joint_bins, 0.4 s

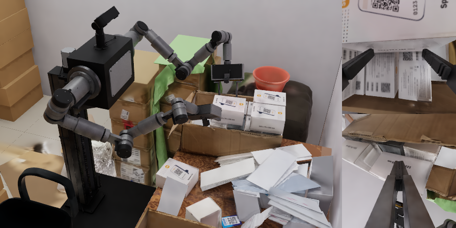R joints 148 -110 -94 -64 24 82 112, 545 65 236, 43 66 -61, -88 17 -44, 0. L joints -142 -94 95 -87 -32 119 60, 546 261 233, 20 -45 -87, -98 -11 -16, 79. Camera 872 -1473 1331, -28 78 -56, 94 34 0

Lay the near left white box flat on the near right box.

134 120 132 148 121 115 124 0 132 119 133 120 132 130 120 221
